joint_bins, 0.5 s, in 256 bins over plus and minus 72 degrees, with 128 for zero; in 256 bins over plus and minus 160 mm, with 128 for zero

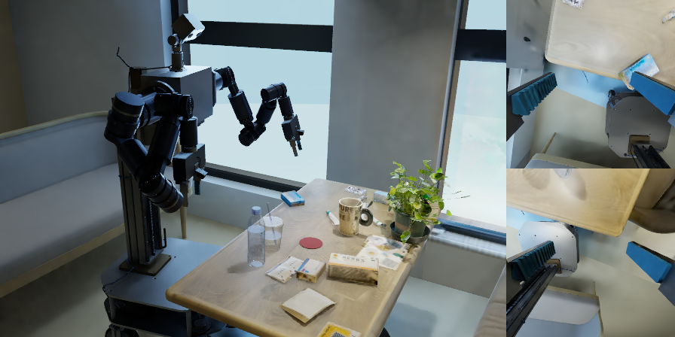R joints 156 -57 52 133 101 -131 -87, 300 -399 277, 0 0 -100, 3 -100 0, 92. L joints -107 -75 115 -135 -16 129 -38, 462 437 195, 29 1 -96, 3 -100 -1, 92. Torso joints 550. Base. Camera 940 -1702 899, -29 89 -34, 95 31 0

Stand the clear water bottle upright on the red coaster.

128 128 128 128 128 128 128 254 128 128 128 128 128 128 128 254 128 145 138 128
